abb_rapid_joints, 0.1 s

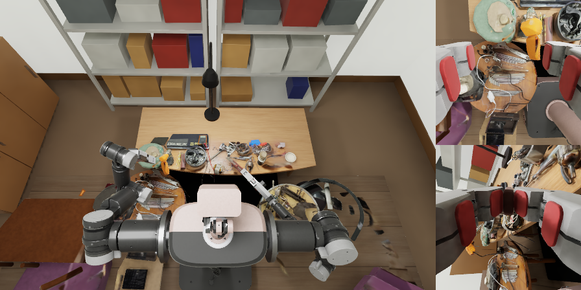R joints -120 75 -131 89 31 20 -145, 436 -172 120, 79 54 -29, -7 -40 -92, 18. L joints -125 -97 112 -127 -3 146 -25, 423 405 312, 30 -1 -96, -4 -100 0, 105. Camera -88 9 1494, 46 -1 -89, 0 -100 1
T_ROB_R: MoveAbsJ [-120.4,75.3,-131.0,89.1,30.8,20.0,-144.5], vmax, fine, tool0;
T_ROB_R: g_MoveTo 17.7;
T_ROB_L: MoveAbsJ [-125.3,-96.9,111.8,-126.8,-2.7,145.9,-24.8], vmax, fine, tool0;
T_ROB_L: g_MoveTo 104.8;

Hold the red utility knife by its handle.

T_ROB_R: MoveAbsJ [-120.5,73.6,-131.3,91.1,29.0,19.6,-145.6], vmax, fine, tool0;
T_ROB_R: g_MoveTo 17.8;
T_ROB_L: g_MoveTo 106.0;
